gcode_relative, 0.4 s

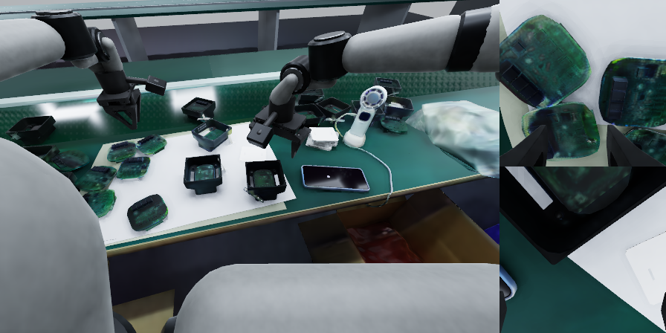R 464 -7 77, -2 -1 -100, 56 83 -2, 89. L 523 373 119, 0 0 -100, -98 -18 0, 34. Base. Camera 63 62 418, 70 1 -72, 0 -100 -1

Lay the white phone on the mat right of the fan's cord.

T1 G91 G1 X-11.4 Y-38.3 Z1.0 A0.0 B-0.3 C-15.8 S90.0
T2 G91 G1 X0.0 Y0.0 Z0.0 A0.0 B0.0 C0.0 S34.3
